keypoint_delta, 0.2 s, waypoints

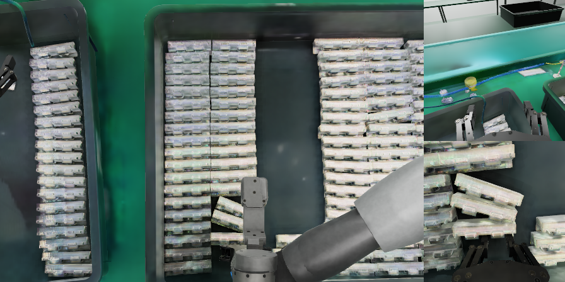R 58 993 6, 0 98 18, 100 1 -2, 27. L -331 721 273, 21 29 93, 98 -1 -22, 72. Camera 1046, 0 98 20, 100 0 0

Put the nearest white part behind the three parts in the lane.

R501501501520500498480500499
